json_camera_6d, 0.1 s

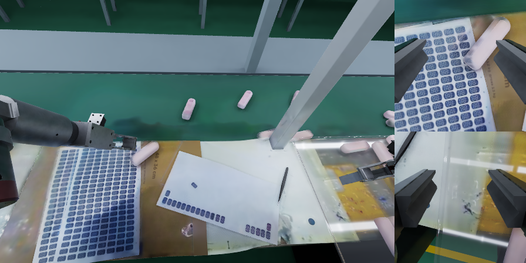R 396 119 491, -27 45 85, 95 -2 31, 50. L -206 35 514, 4 16 99, 100 7 -5, 63. Camera 549, 7 -59 -81
{"right": {"position": [0.396, 0.119, 0.491], "rotation": [-0.160, -0.893, 0.421, 0.950, -0.024, 0.311], "gripper": 0.050}, "left": {"position": [-0.206, 0.035, 0.514], "rotation": [0.076, -0.984, 0.159, 0.996, 0.069, -0.049], "gripper": 0.063}}

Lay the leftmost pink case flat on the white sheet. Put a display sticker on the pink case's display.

{"right": {"position": [0.341, 0.125, 0.482], "rotation": [-0.051, -0.863, 0.503, 0.962, 0.093, 0.257], "gripper": 0.049}, "left": {"position": [-0.163, 0.002, 0.545], "rotation": [0.123, -0.992, 0.037, 0.990, 0.120, -0.080], "gripper": 0.063}}
